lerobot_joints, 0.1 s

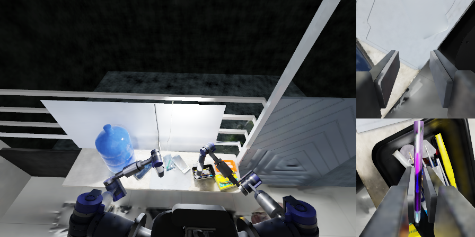R joints 143 -85 -122 -61 31 105 -37, 494 -115 98, 0 0 -100, 98 -20 0, 8. L joints 47 75 -42 -95 -44 110 -12, 436 222 162, 0 1 -100, -84 -55 -1, 30. Camera -116 64 1354, 70 1 -71, 3 -100 1
{"right_j1.pos": 143.4, "right_j2.pos": -84.5, "right_j3.pos": -121.6, "right_j4.pos": -61.0, "right_j5.pos": 30.9, "right_j6.pos": 105.2, "right_j7.pos": -37.0, "right_grip.pos": 9, "left_j1.pos": 46.7, "left_j2.pos": 75.1, "left_j3.pos": -41.5, "left_j4.pos": -95.1, "left_j5.pos": -43.9, "left_j6.pos": 110.3, "left_j7.pos": -12.5, "left_grip.pos": 34}

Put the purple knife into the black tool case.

{"right_j1.pos": 145.2, "right_j2.pos": -80.0, "right_j3.pos": -124.8, "right_j4.pos": -59.8, "right_j5.pos": 35.8, "right_j6.pos": 103.3, "right_j7.pos": -55.7, "right_grip.pos": 0, "left_j1.pos": 46.7, "left_j2.pos": 75.1, "left_j3.pos": -41.5, "left_j4.pos": -95.1, "left_j5.pos": -43.9, "left_j6.pos": 110.3, "left_j7.pos": -12.5, "left_grip.pos": 33}
